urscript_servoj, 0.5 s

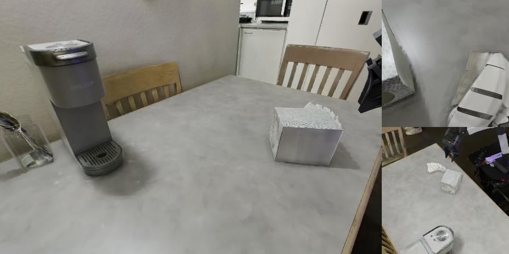R joints -40 112 88 -35 -32 -41, 395 -241 117, 67 13 -73, 18 -98 -1, 59. Camera 373 424 360, 62 -59 -52, -70 -71 -4
servoj([-0.6903, 1.9510, 1.5331, -0.6120, -0.5554, -0.7079])
rq_move(53)

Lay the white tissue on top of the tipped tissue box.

servoj([-0.6964, 2.0159, 1.6430, -0.7107, -0.4161, -0.6185])
rq_move(0)
